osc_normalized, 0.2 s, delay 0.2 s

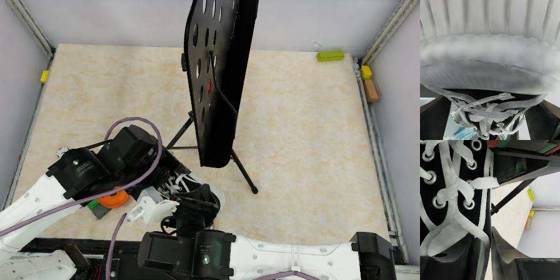R 176 -13 219, 90 13 -42, 43 -44 79, 11. L 197 57 207, 30 -39 -87, 66 -57 49, 81. Camera -7 -29 884, 42 0 -91, 3 -100 1

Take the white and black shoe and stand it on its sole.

[0.004, 0.002, 0.024, 0.037, -0.003, 0.001, 0.37, 0.011, -0.002, -0.004, 0.007, -0.003, -0.001, 0.03]
